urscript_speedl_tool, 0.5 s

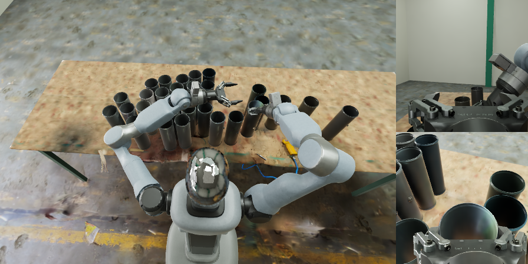R 311 933 738, -21 71 67, 95 0 30, 88. L 202 767 704, 99 2 15, 15 6 -99, 103. Camera 1224, -1 85 53, 100 1 0

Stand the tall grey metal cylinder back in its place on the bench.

speedl(in_tool([-0.044, 0.005, 0.035, 0.00, 0.00, 0.00]), a=5) # right
rq_move(139) # right
speedl(in_tool([0.000, 0.000, 0.000, 0.00, 0.00, 0.00]), a=5) # left
rq_move(1) # left
